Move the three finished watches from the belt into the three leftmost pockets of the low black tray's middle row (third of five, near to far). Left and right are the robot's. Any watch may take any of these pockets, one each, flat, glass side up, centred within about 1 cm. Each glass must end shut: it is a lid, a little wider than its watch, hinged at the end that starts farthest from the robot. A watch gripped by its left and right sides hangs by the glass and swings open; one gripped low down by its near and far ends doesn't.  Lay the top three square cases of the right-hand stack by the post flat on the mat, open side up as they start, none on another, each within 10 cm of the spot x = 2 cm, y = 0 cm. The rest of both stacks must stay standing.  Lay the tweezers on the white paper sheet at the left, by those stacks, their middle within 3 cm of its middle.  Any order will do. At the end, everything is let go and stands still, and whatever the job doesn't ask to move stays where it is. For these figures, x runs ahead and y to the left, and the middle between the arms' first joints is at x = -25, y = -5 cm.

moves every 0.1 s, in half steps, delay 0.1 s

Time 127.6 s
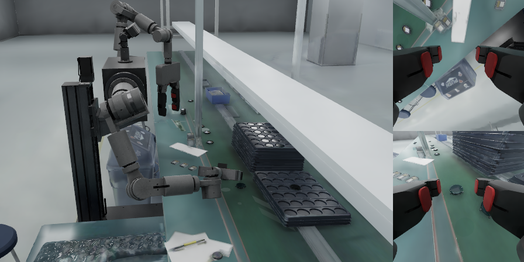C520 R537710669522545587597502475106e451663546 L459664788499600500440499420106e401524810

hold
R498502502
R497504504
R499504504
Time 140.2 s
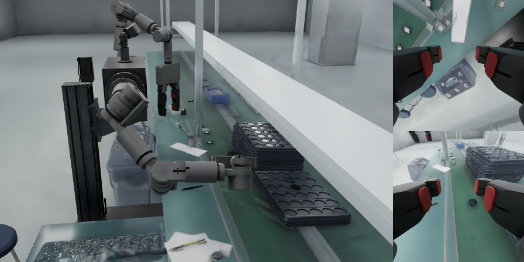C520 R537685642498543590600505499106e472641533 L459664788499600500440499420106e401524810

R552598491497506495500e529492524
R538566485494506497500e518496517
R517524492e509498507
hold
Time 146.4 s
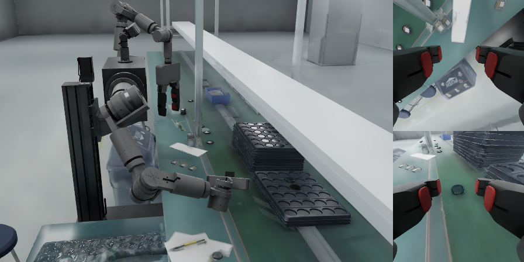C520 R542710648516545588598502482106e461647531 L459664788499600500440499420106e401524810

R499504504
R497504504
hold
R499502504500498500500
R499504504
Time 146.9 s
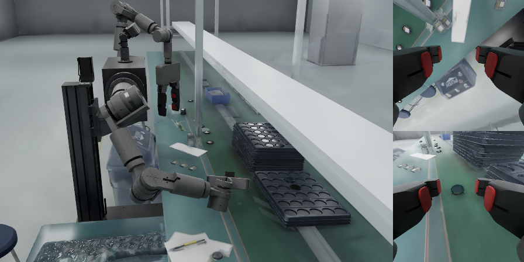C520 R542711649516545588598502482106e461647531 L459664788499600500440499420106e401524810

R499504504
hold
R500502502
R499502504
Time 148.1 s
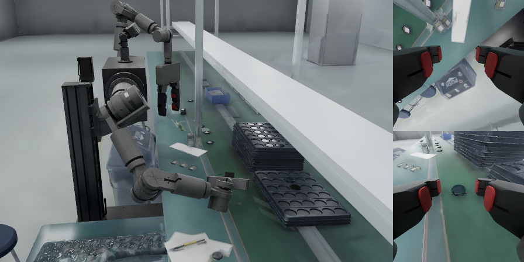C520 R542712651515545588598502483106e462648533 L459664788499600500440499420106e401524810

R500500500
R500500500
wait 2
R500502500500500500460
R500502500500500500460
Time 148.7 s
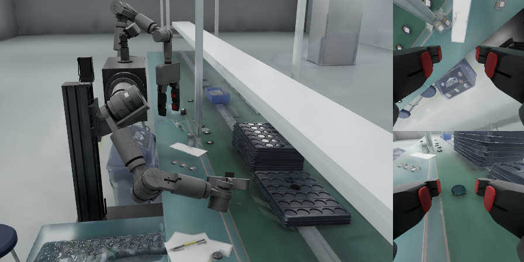C520 R542712651515545588598502483083e462648533 L459664788499600500440499420106e401524810

R500500500500500500460
R500500500500500500460
R500500500500500500466
R500500500500500500491
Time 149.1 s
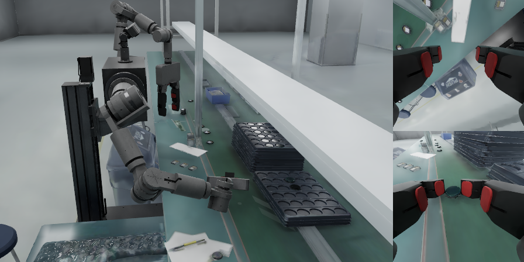C520 R542712651515545588598502483015e462648533 L459664788499600500440499420106e401524810

R500490500
R500482500
R500456502
R500434500
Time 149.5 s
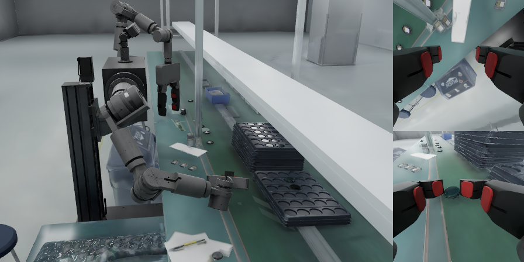C520 R541710651514545588599502483011e462647532 L459664788499600500440499420106e401524810

R510418499
R518410498
R536422501
R554438505
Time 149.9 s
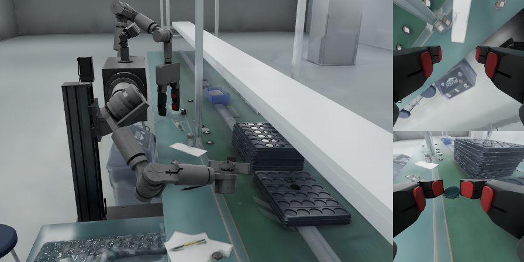C520 R544692652515545588599502483011e465641528 L459664788499600500440499420106e401524810

R534468505
R508490503
hold
hold
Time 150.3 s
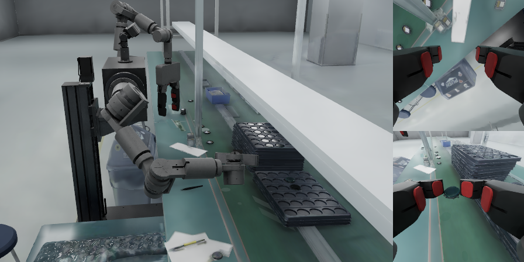C520 R550686652515545588599501483011e470638529 L459664788499600500440499420106e401524810

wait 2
R511500506500502502497e506498503
R542504518501510504497e521494511
R582510533501520508497e535488521
R616514540499528510497e552480531
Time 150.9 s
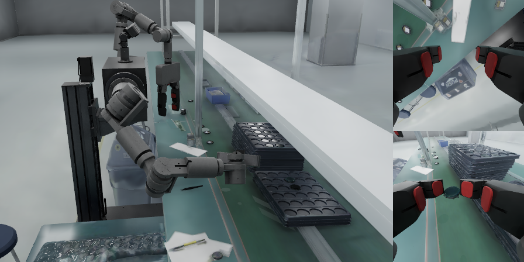C520 R556688655518545587597504478011e473637531 L459664788499600500440499420106e401524810

R639516535499534508497e559472538
R653518519497538506497e561466541
R655516501494538503497e559462542
R641510489494534501497e551462541
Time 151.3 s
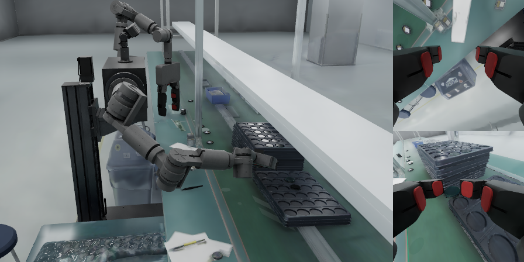C520 R585692660537549579588509454011e485631539 L459664788499600500440499420106e401524810

R616500482496528499497e538468531
R571498485496518497497e522480519
R527498494498506498497e507494507
R504500499
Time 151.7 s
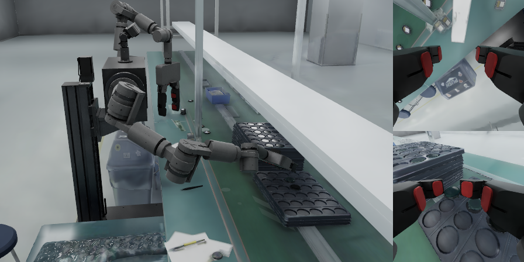C520 R606693657550551570578507438011e492625544 L459664788499600500440499420106e401524810

hold
hold
hold
R502504502
R503506505
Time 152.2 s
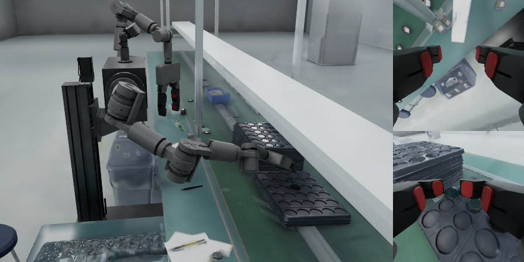C520 R606693657550551570579507439011e492625545 L459664788499600500440499420106e401524810

R503508508
R501508504
R501506504
R503504505e497518510
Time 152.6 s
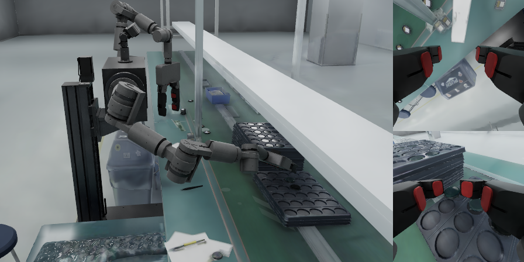C520 R606695658550551570579507439011e492627546 L459664788499600500440499420106e401524810

R501504504e497518510
R501506504
R501506504500498498497
R501504504
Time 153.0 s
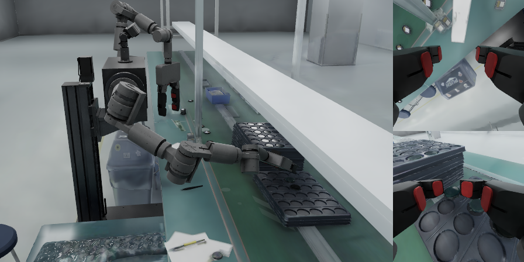C520 R607695659550551570579507439011e492629548 L459664788499600500440499420106e401524810

R500504502
R500502502
R502502502
R502504502
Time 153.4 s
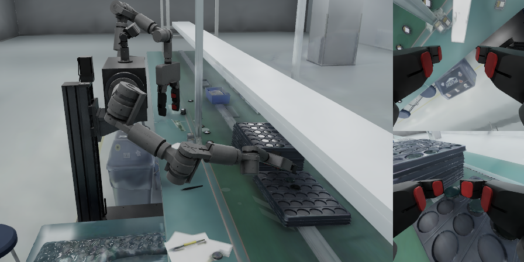C520 R607696660550551570579506439011e492630549 L459664788499600500440499420106e401524810

R501504504
R501504504
R502504502
R502504502
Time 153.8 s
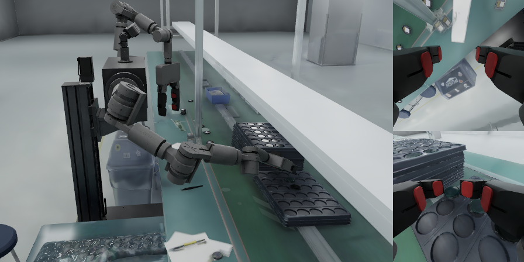C520 R608697660550551570579506439011e492631550 L459664788499600500440499420106e401524810

R501502504e495514505
R502502502e495514505
hold
hold
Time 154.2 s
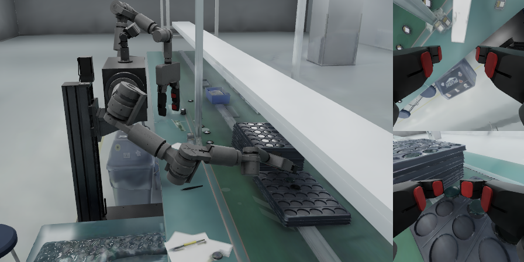C520 R608697661550550571579506439011e492632551 L459664788499600500440499420106e401524810

hold
hold
R502504502500500498497
R505508505501502496497
R503508505
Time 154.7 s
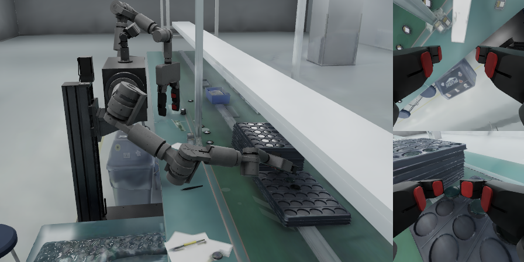C520 R608698661550550570579506439011e492633552 L459664788499600500440499420106e401524810

R504506503
R504506503
R503506505
R502504502500500500540
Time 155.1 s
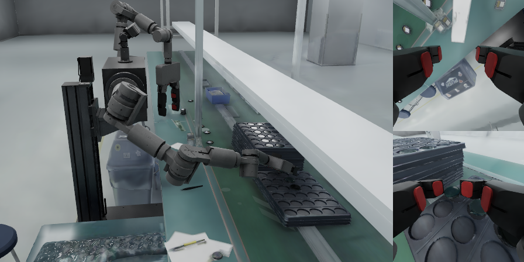C520 R609700662551549570579505439011e491634553 L459664788499600500440499420106e401524810

R500500502500500500540
R500498502500500500540
R500498500500500500540
R500496500500500500540
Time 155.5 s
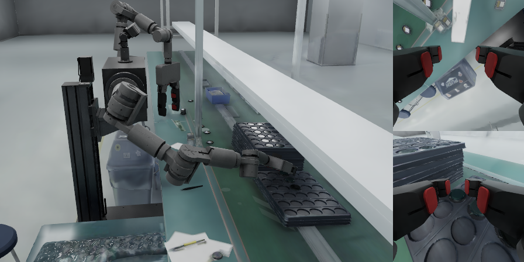C520 R609700662552549570579505439067e492635553 L459664788499600500440499420106e401524810

R500494500500500500525
R498480498500500500514
R494468497e498490486
R470456486e484484453
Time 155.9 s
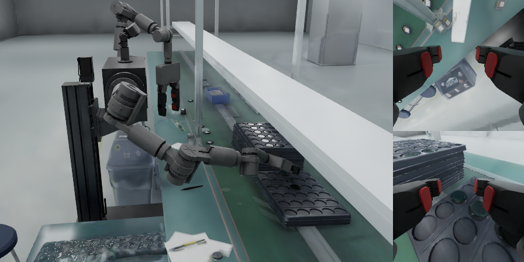C520 R609697662551549570579506439106e491633551 L459664788499600500440499420106e401524810

R445446476
R430442466
R423440461
R457466474
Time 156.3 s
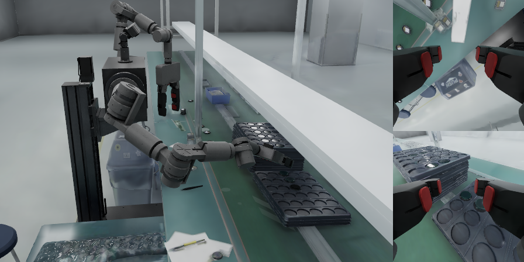C520 R596685658551549571579506439106e486627538 L459664788499600500440499420106e401524810

R494492487
hold
hold
hold
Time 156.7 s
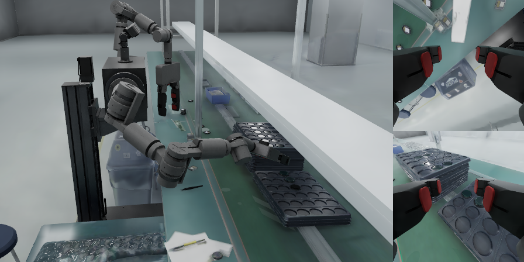C520 R593682655552549570579505439106e483624532 L459664788499600500440499420106e401524810

R490506501500498500500e494506497
R466516501502494500500e480516487
R434528497504492501500e459524474
R408532493506490501500e440526464
R393532487506490501500e429524458
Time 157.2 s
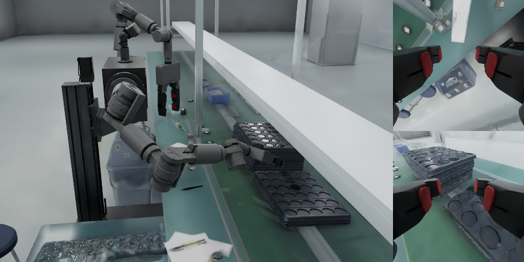C520 R583686655548548574582506443106e477627529 L459664788499600500440499420106e401524810

R387526483504490499500e419518455
R384522480503488496500e415510456
R390512477503490496500e419498459
R402504478503492496500e427488462
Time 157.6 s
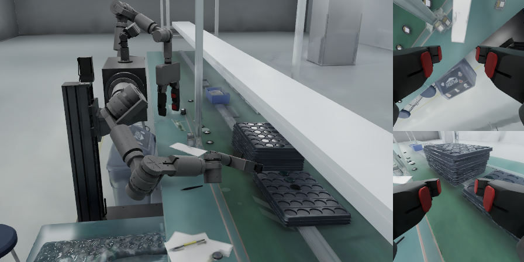C520 R558691652542545579587506450106e461630520 L459664788499600500440499420106e401524810

R420500481501494496500e440484470
R437498485500494498500e455484478
R463498491e476488487
R486500496e491494495
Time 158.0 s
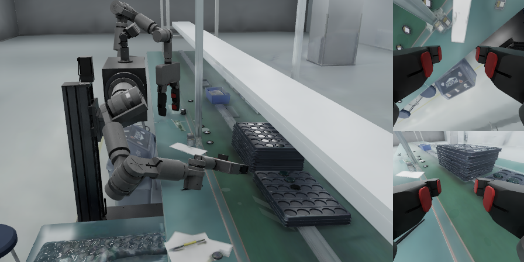C520 R543690649539543581589504455106e449628514 L459664788499600500440499420106e401524810

hold
hold
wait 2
R492504501e498500500
R471516504498494500500e488506498
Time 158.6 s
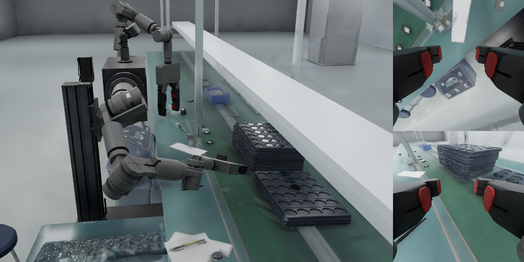C520 R541690649539543581589504455106e448628513 L459664788499600500440499420106e401524810

R443532506500490500500e474514500
R416542507502488500500e458516498
R398546504502486502500e446516499
R389544499504486501500e436516499
